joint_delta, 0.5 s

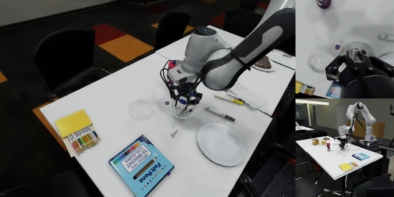R joints -17 38 21 -121 -28 155 -97, 556 61 35, -1 0 -100, -85 -52 1, 44. Camera 250 526 597, 53 -46 -71, -59 -80 7

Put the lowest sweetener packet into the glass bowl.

R496376565409556473577515
